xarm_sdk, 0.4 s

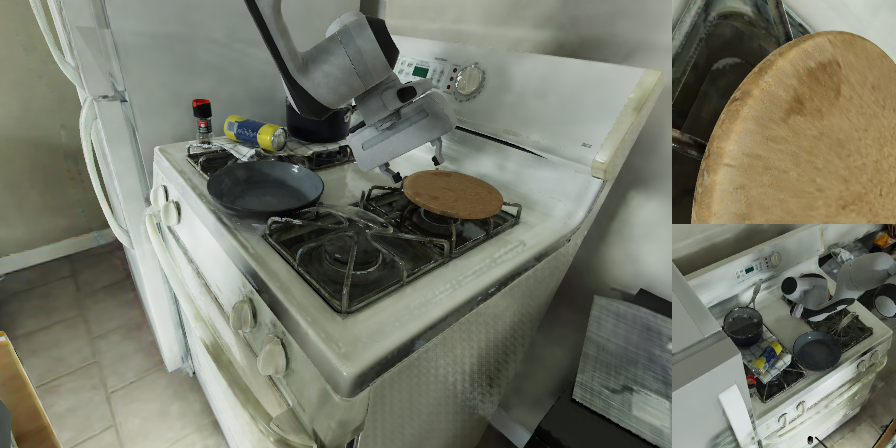R 728 31 76, 25 -56 -79, 31 -72 61, 77. Camera 222 -355 323, 54 66 -53, 79 -61 6
arm.set_servo_cartesian([728.0, 31.2, 75.5, 142.1, -0.1, 23.5])
arm.set_gripper_position(835)

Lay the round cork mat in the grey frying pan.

arm.set_servo_cartesian([740.5, 13.5, 47.1, 142.2, 0.3, 24.4])
arm.set_gripper_position(850)
